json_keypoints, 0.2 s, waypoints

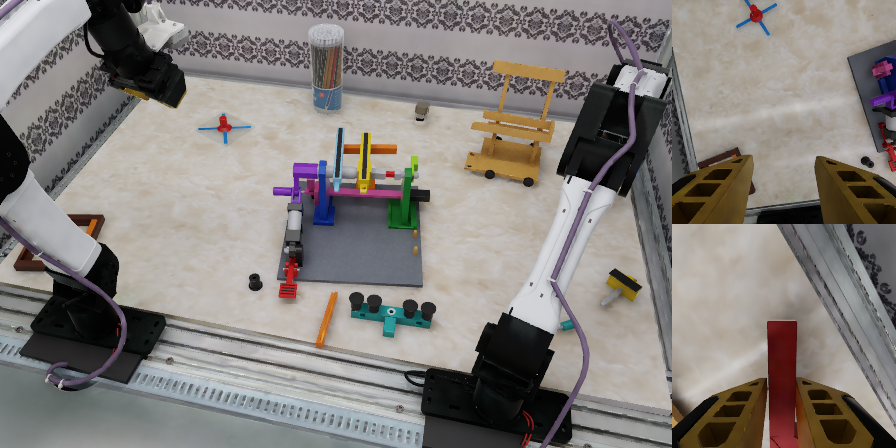R 504 -486 43, 21 -11 -97, -55 -84 -3, 18. L 271 274 260, 39 -3 -92, -18 -98 -5, 43. Camera -433 -181 755, 69 17 -70, 23 -97 -1
{"right": {"points": [478.7, -473.4, 159.4, 514.8, -470.6, 43.4, 494.2, -502.1, 42.4]}, "left": {"points": [224.2, 277.2, 371.0, 264.9, 242.7, 259.0, 276.5, 304.9, 261.9]}}

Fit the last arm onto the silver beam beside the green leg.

{"right": {"points": [476.3, -465.5, 225.0, 519.8, -472.8, 112.9, 508.9, -489.5, 111.6]}, "left": {"points": [244.5, 236.7, 377.9, 290.5, 208.8, 266.0, 297.7, 272.2, 271.5]}}
